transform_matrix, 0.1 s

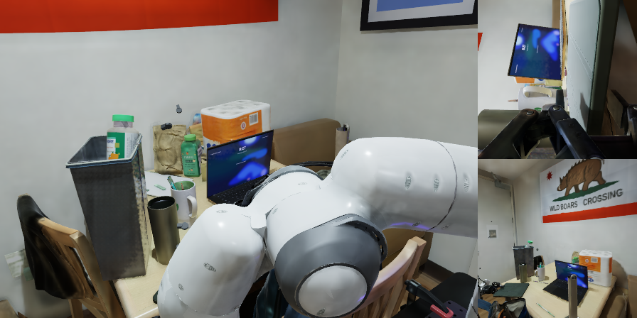R 504 327 9, 67 -74 -1, -1 1 -100, 49. Camera -93 531 621, 80 -48 -36, -53 -85 -4
matrix: -0.745 -0.013 0.667 0.504 -0.667 0.008 -0.745 0.327 0.004 -1.000 -0.015 0.009; gripper: 0.049

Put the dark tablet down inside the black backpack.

matrix: -0.749 -0.011 0.662 0.504 -0.662 -0.003 -0.750 0.327 0.010 -1.000 -0.005 0.009; gripper: 0.008
